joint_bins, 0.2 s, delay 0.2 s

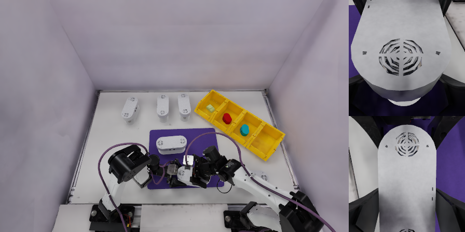R joints 40 73 40 -23 -29 -33, 173 -69 84, 5 69 -72, 99 -11 -3, 70. L joints -41 122 25 85 56 8, 176 -28 25, -13 -98 -12, -99 13 4, 61. Camera -83 6 989, 55 3 -84, 4 -100 -1

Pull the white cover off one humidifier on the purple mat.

128 126 131 124 127 129 80 128 128 127 129 127 128 53
